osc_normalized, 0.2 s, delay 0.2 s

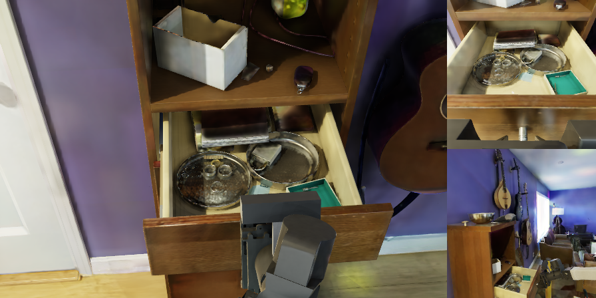R 312 -100 152, 90 -1 -43, -1 -100 1, 35. Camera -122 -2 806, 71 -6 -70, -8 -100 0

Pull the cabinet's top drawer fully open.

[-0.116, 0.004, 0.037, 0.009, 0.004, -0.002, -1.00]
